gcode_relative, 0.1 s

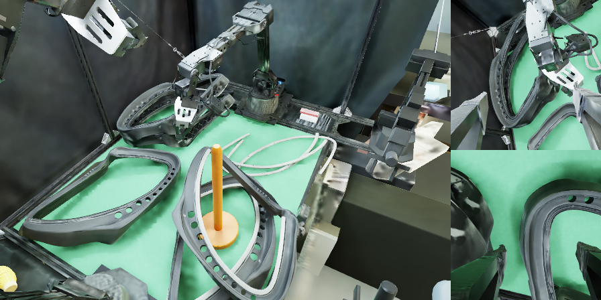R 116 -29 154, 14 6 -99, -46 89 -1, 52. L 52 152 548, 12 -88 -47, -85 15 -50, 67. Camera -335 523 723, 34 -65 -68, -89 -47 1

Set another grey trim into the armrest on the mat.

T1 G91 G1 X-8.9 Y-11.7 Z0.6 A-0.1 B0.3 C-0.5 S23.1
T2 G91 G1 X0.0 Y0.0 Z0.0 A0.0 B0.0 C0.0 S67.7
